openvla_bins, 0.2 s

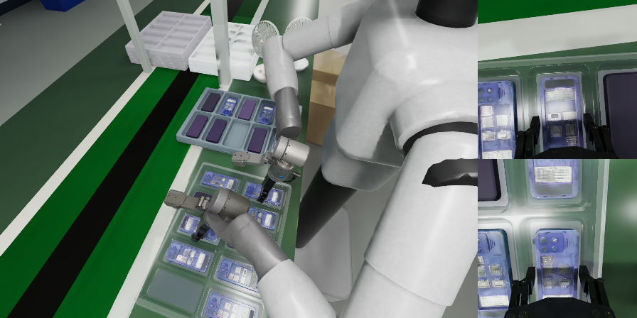R 82 114 770, -19 52 83, 32 -77 55, 59. L -126 213 697, -42 42 81, 30 -77 56, 59. Camera 714, 0 -58 -81

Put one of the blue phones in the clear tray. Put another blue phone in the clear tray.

128 124 123 128 127 128 247 129 125 124 127 129 128 246
